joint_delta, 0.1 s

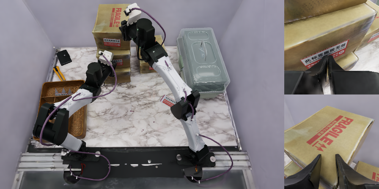R joints 37 132 147 -15 0 -2, 529 92 393, 80 60 0, 60 -80 2, 25. L joints -18 89 50 31 3 0, 453 152 201, 93 -35 -14, -35 -94 0, 0. Camera -133 -19 982, 46 1 -89, 4 -100 1

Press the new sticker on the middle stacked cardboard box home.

R500509505487506494501 L497463461506495502500
